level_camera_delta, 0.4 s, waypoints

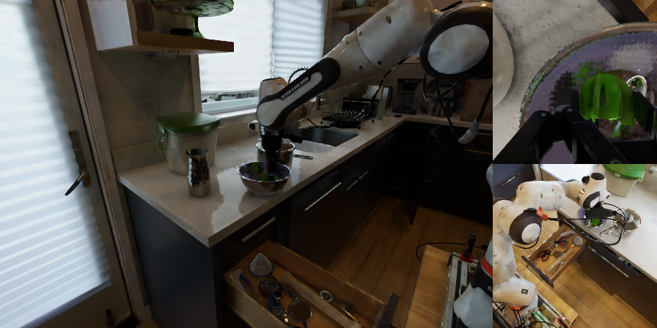R 90 365 827, 3 99 10, 0 10 -100, 56. Camera 417, 0 36 93, 100 0 0

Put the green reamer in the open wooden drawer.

R522423453499502498460
